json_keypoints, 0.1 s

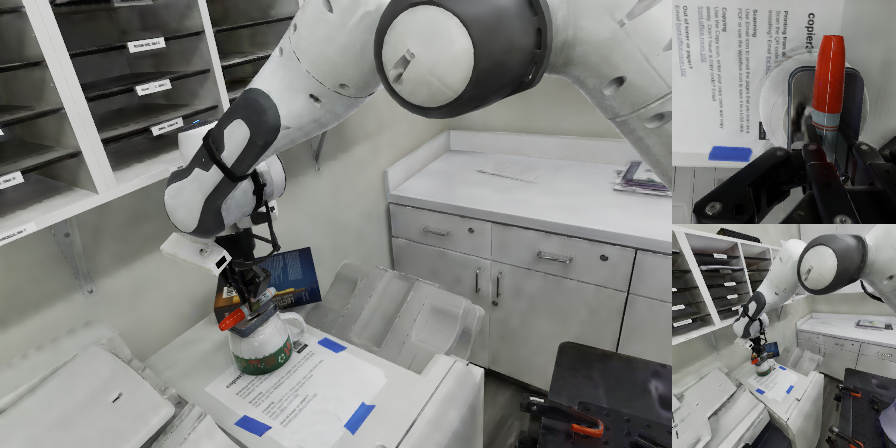R 701 -76 130, 0 0 -100, 99 -13 0, 18. Camera 174 400 622, 49 -75 -46, -87 -48 -13
{"arm": {"points": [701.1, -76.4, 250.2, 682.7, -73.9, 130.1, 720.0, -78.9, 130.2]}}

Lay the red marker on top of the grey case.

{"arm": {"points": [699.7, -76.1, 252.1, 667.0, -71.6, 132.0, 732.9, -80.5, 132.1]}}
